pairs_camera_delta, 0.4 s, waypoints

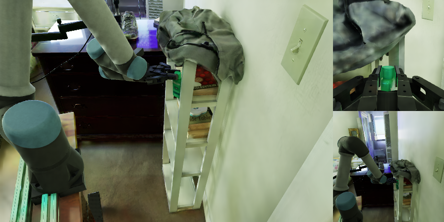R 27 -131 844, 92 13 -36, -36 60 -71, 22. Camera 600, 0 -76 -66

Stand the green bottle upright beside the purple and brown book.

position x=+6 y=+2 z=+2 rotation rx=-0.1 ry=+0.1 rz=+0.1 grip=-21
